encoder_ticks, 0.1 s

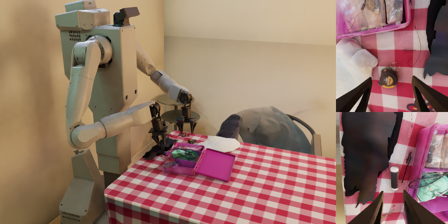R joints -6 -34 49 121 73 -49 89, 345 -66 79, 20 3 -98, 97 11 21, 32. L joints 15 47 -45 -112 -28 36 66, 439 132 80, 13 -26 -96, -98 11 -16, 66. Camera 937 -1669 893, -31 89 -34, 95 33 0
1980,1661,2608,3428,2874,1496,3062,32,2219,2585,1536,774,1732,2456,2803,66

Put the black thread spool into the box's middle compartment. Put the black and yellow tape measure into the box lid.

1983,1668,2603,3425,2885,1509,3073,31,2382,2581,1387,840,1615,2380,2994,66
